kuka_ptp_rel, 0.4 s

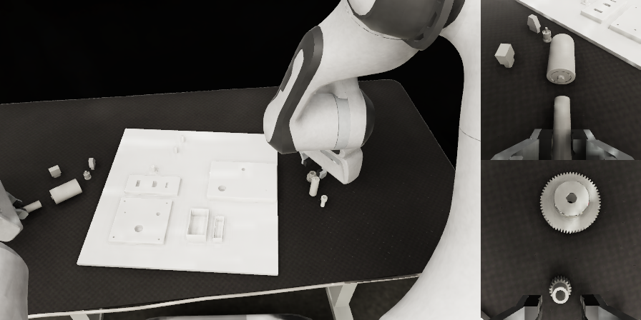R joints 11 27 -5 -136 7 163 100, 493 -208 43, 0 0 -100, -82 -57 0, 31. L joints 87 46 -48 -142 16 166 131, 428 413 31, 25 -44 -87, -83 -55 4, 14. Camera -122 3 726, 69 -5 -73, -7 -100 0

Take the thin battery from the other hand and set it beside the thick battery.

R: PTP_REL {A1 0.15, A2 0.26, A3 -0.11, A4 0.24, A5 0.18, A6 0.02, A7 -0.07}
R: GRIP(31.0)
L: PTP_REL {A1 -0.46, A2 0.84, A3 0.75, A4 0.30, A5 0.27, A6 0.77, A7 0.20}
L: GRIP(0.0)
